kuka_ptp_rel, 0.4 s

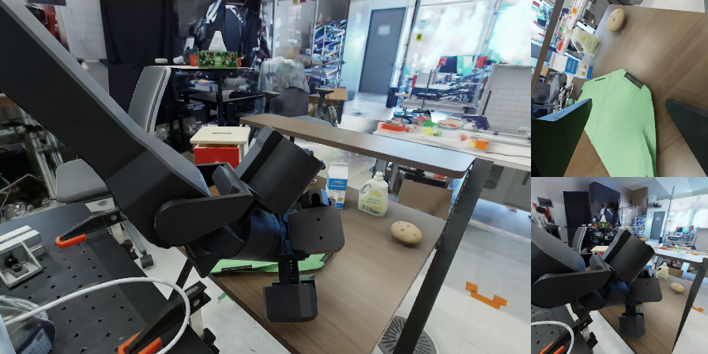R joints -23 128 72 17 -22 41, 526 -154 54, 81 7 -59, -45 -57 -69, 86. Camera 253 -336 311, 65 64 -41, 71 -71 2

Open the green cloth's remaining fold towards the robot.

PTP_REL {A1 -0.22, A2 1.50, A3 1.46, A4 -0.38, A5 -0.31, A6 -0.77}
GRIP(85.8)
